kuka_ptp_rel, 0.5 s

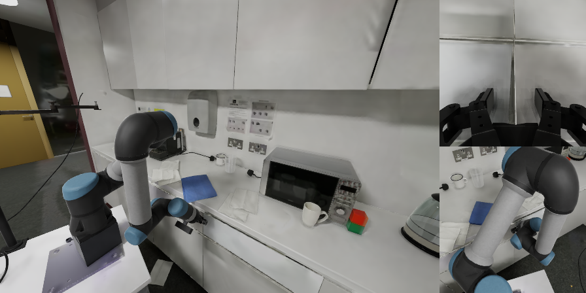R joints -254 -44 136 -191 -53 -254, 327 387 -100, -5 61 -79, -100 -6 1, 50. Camera 774 -135 585, -51 80 -31, 84 55 3

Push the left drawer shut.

PTP_REL {A1 -1.49, A2 -1.60, A3 1.33, A4 1.38, A5 0.23, A6 -1.85}
GRIP(49.8)
